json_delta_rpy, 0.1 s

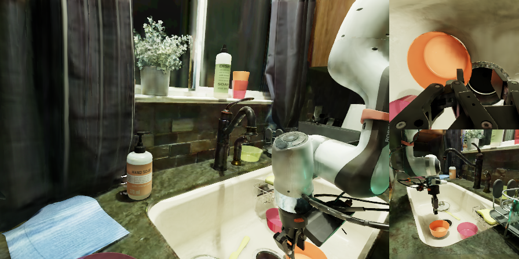R 334 87 -122, -4 -29 -96, 8 95 -29, 41. Camera 126 600 296, 81 -55 -19, -55 -83 6

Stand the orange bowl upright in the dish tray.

{"arm": {"position": {"x": 0.4, "y": 0.0, "z": 0.4}}}
